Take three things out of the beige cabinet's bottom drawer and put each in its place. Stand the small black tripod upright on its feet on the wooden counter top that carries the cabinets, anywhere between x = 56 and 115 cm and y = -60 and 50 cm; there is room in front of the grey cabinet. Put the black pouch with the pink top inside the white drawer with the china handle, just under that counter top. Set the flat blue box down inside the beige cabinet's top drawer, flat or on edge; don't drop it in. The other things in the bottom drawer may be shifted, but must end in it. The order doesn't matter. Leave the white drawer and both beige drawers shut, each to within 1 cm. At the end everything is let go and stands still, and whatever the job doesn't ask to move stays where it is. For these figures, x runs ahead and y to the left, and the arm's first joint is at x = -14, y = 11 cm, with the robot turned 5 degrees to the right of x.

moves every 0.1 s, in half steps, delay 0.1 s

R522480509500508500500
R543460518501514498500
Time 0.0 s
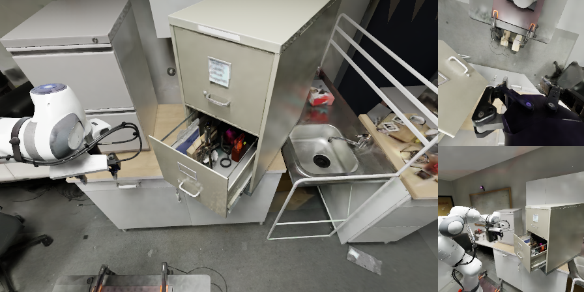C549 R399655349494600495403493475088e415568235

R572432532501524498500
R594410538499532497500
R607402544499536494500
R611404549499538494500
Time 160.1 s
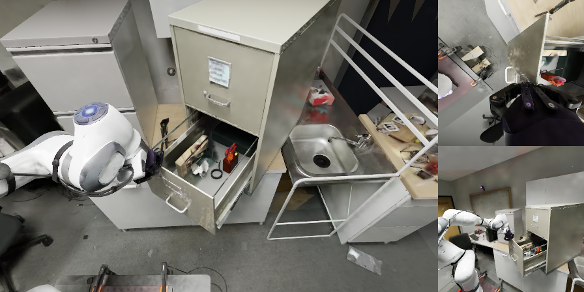C549 R447653356515596523554472579000e393571231

R591490622519496486500
R593490623519498486500
R593490623519498486500
R592490624519498486500
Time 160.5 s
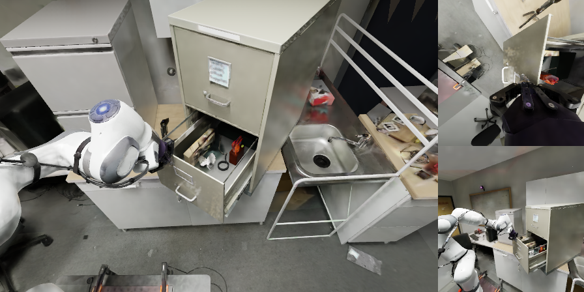C549 R455653369520593531552463577000e398568241

R592490624519500486500
R592490624520500487500
R592490624520500487500
R592490624520498487500
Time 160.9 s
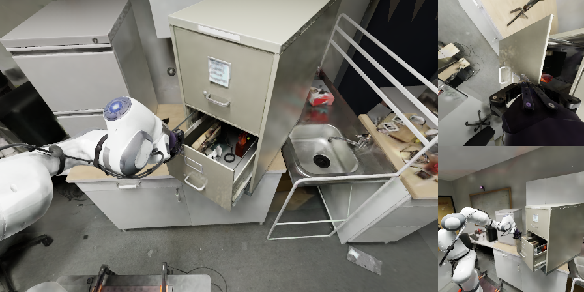C549 R463653381525589538549454574000e404567250

R592490624520498487500
R591490626519498488500
R591490626521498490500
R592490627521498490500
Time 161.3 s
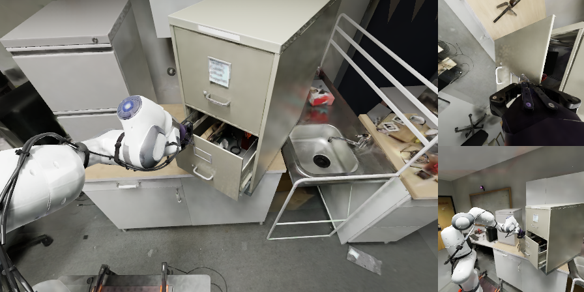C549 R472653394531584544546446570000e412567260

R587490621521498490500
R582490613520498491500
R575490602519498493500
R568488588516498494500
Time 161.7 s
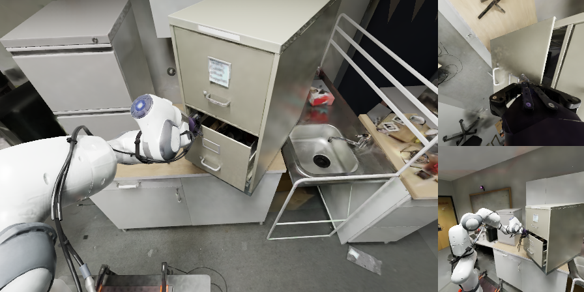C549 R479654406534579551544439566000e421569269

R564488574511498493500
R558486565511500493500
R554486558509500494500
R551486551506500494500
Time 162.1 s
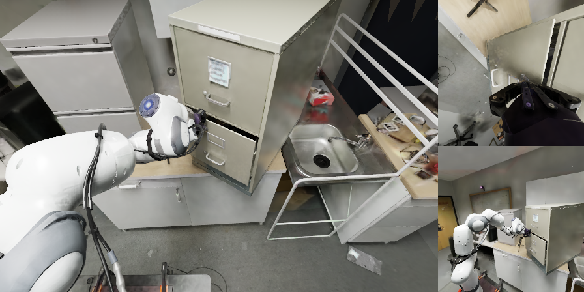C549 R483654413536576554543435563000e427572274

R546486543505498496500
R543486541
R543486541
R542486538
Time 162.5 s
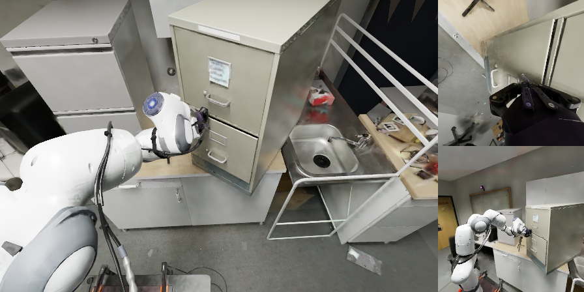C549 R485654416536576555543435562000e429573276

R542486538
R544486539
R543486537502498494500
R541486533502498494500
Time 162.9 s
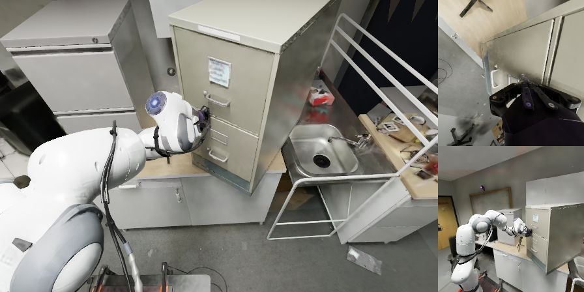C549 R486654418535575555543434562000e431573277

R538486529502498494500
R538486526502498494500
R538486526502498494500
R538486526502498494500
R538486526502498494500
R538486526502498494500
R538486526502498494500
R517482503502498494500
R497478482502498494500
R497478479502498494500
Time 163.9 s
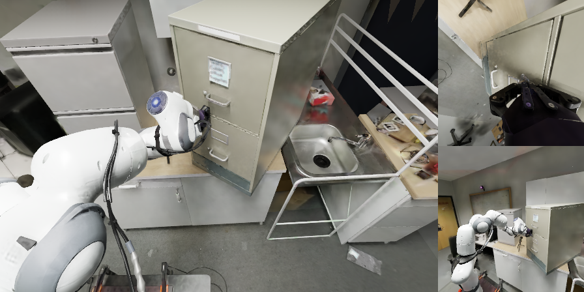C549 R486654419535575556543434562000e431574278

R485472453499500494540
R475470427499502494540
R467466410499502494540
R456448390497502493540
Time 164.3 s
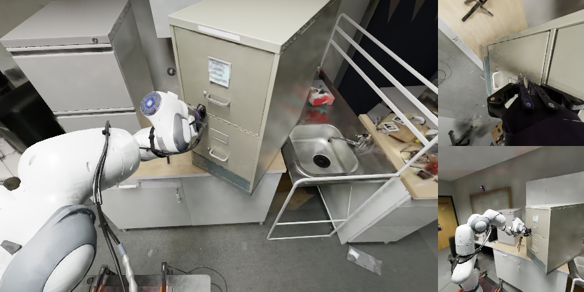C549 R482652417534574557542433561017e427572275

R450434374497502493540
R447420363495500492540
R445414354495500492540
R468438378493502493540
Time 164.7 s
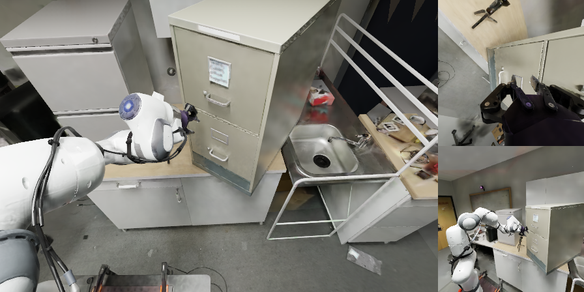C549 R472643406534573559542432560051e416568263

R488462407493502493533
R506486438492502495524
R516502460492500497516
R520508472492500497507
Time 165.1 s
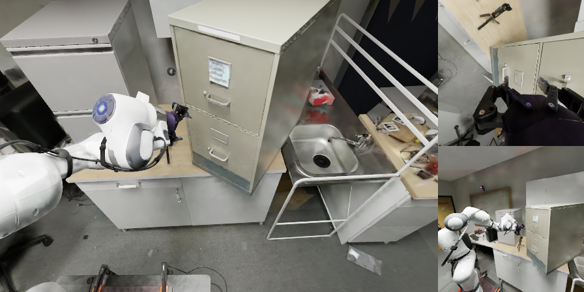C549 R467636395536573558541431560085e406567252

R519504477492500497500
R515500481494500498500
R507496488
R502494494
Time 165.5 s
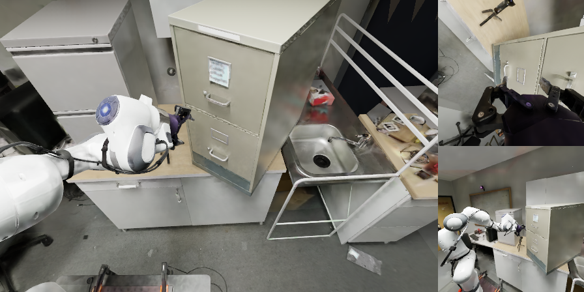C549 R469638393537574556541433562088e406567251

R498494496
R498496499
hold
hold
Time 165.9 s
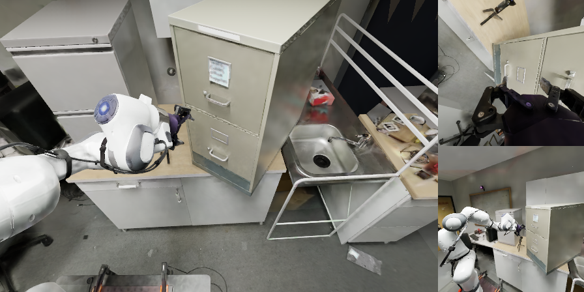C549 R469637392537574556541433562088e406567250

hold
hold
hold
hold
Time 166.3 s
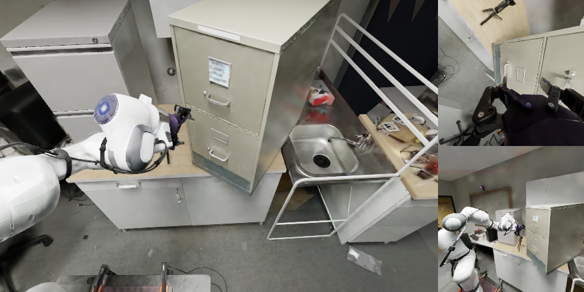C549 R469637392537574556541433562088e406567250

hold
hold
hold
hold
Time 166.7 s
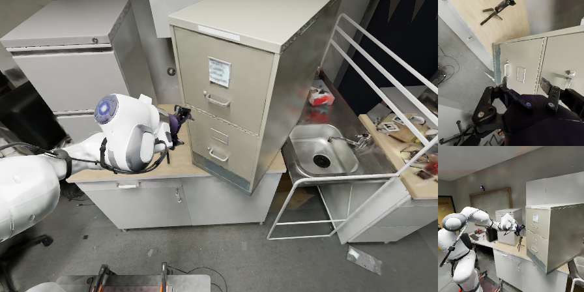C549 R469637392537574556541433562088e406567250

hold
hold
hold
hold
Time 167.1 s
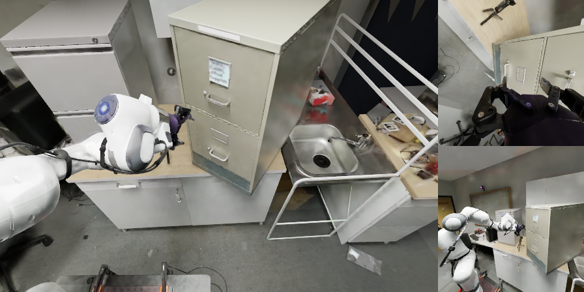C549 R469637392537574556541433562088e406567250

done
